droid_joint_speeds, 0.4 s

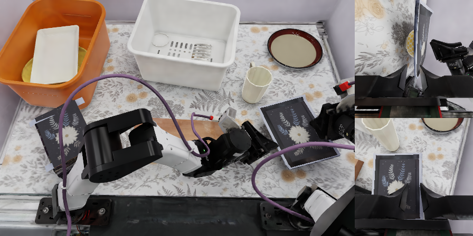R joints -39 60 29 -20 -43 -39, 253 -380 104, 79 24 -56, 29 -96 0, 32. L joints -73 124 64 37 -15 -90, 183 -237 70, 52 -77 -38, 12 -37 92, 35. Camera -118 8 775, 48 2 -88, 3 -100 -1

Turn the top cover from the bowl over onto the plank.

[-0.01, -0.01, 0.00, -0.01, -0.01, -0.01, 0.65, -0.01, 0.00, 0.00, 0.00, -0.01, 0.00, 0.61]
